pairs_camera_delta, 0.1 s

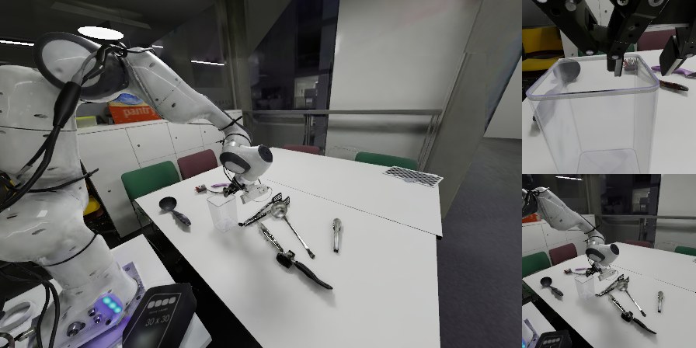R -151 93 827, -49 48 73, 69 -29 66, 42. Camera 586, -6 -91 -41

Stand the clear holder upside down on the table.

position x=-6 y=+14 z=+20 rotation rx=+0.3 ry=-0.4 rz=-0.7 grip=+1
